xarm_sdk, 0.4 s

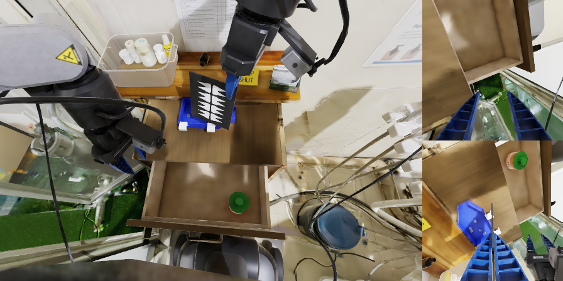R 380 5 138, -18 23 -96, -91 33 25, 3. L 240 231 31, -35 -6 -94, -92 20 33, 44. Camera 135 -10 444, 39 13 -91, 10 -99 -9
right.set_servo_cartesian([380.2, 5.0, 138.1, 165.2, 8.6, -112.1])
right.set_gripper_position(25)
left.set_servo_cartesian([240.4, 230.8, 31.0, 160.6, -6.9, -99.6])
left.set_gripper_position(365)

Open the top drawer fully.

right.set_servo_cartesian([349.0, -17.1, 128.0, 157.1, 7.6, -122.5])
right.set_gripper_position(0)
left.set_servo_cartesian([297.8, 260.1, 46.7, 161.4, -12.1, -102.9])
left.set_gripper_position(371)
